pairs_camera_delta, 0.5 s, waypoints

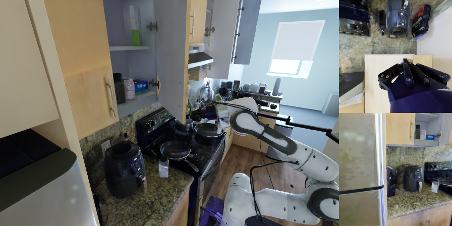R 93 23 890, -92 19 34, -25 38 -89, 0. Camera 986, 0 -92 -40

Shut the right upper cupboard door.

position x=-77 y=+4 z=-21 rotation rx=+0.0 ry=+5.3 rz=+2.1 grip=-1
